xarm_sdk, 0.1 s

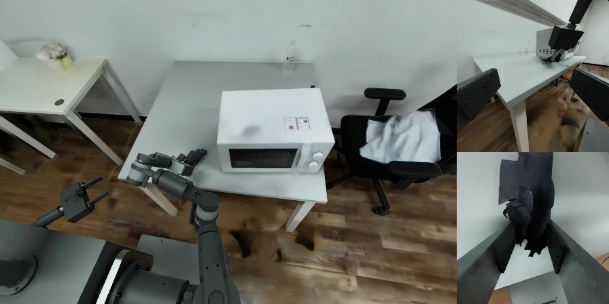R 554 -77 796, 41 -12 -91, -30 -95 -1, 33. L 387 268 830, 73 -69 0, -69 -73 0, 86. Base. Camera 130 -437 1642, 53 17 -83, 18 -98 -9
right.set_servo_cartesian([553.8, -77.5, 796.0, -179.5, -25.1, -17.7])
right.set_gripper_position(322)
left.set_servo_cartesian([386.9, 268.1, 830.1, 128.1, -89.8, 8.6])
left.set_gripper_position(850)
base.move(0.0, 0.0, 0.0)

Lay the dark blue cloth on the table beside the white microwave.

right.set_servo_cartesian([557.9, -77.1, 794.0, -179.5, -25.2, -17.2])
right.set_gripper_position(261)
